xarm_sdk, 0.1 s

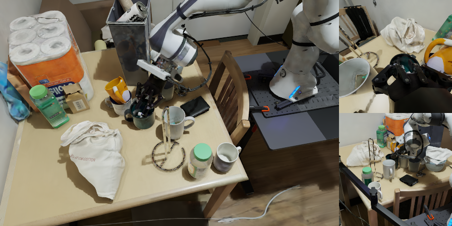R 709 65 94, 63 53 -58, 64 -77 -1, 36. Camera 692 619 802, -11 -58 -81, -98 19 -1
arm.set_servo_cartesian([708.6, 65.0, 93.9, -179.5, -54.8, 39.4])
arm.set_gripper_position(347)

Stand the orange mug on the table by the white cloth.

arm.set_servo_cartesian([707.8, 65.4, 96.3, -179.4, -54.6, 39.4])
arm.set_gripper_position(352)
